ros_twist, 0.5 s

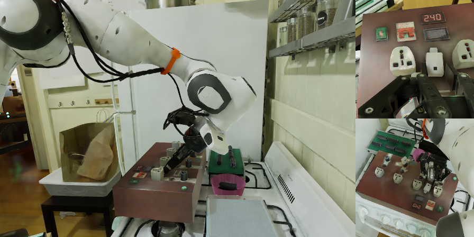R 490 67 135, -51 46 -73, 67 74 -1, 30. Camera 278 -530 420, 38 90 -20, 92 -39 -4

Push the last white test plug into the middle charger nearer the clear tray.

twist: {linear: {x: 0.000, y: 0.000, z: 0.000}, angular: {x: 0.00, y: -0.01, z: 0.00}}
gripper: {position: 0.030}
